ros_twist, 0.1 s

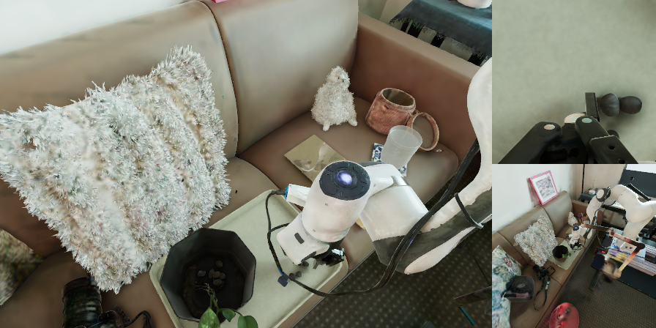R 473 70 22, -1 -1 -100, -78 -62 1, 46. Camera 381 338 697, 49 -39 -78, -60 -80 2

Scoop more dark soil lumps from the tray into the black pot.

twist: {linear: {x: -0.004, y: 0.002, z: -0.001}, angular: {x: 0.02, y: -0.02, z: 0.02}}
gripper: {position: 0.006}
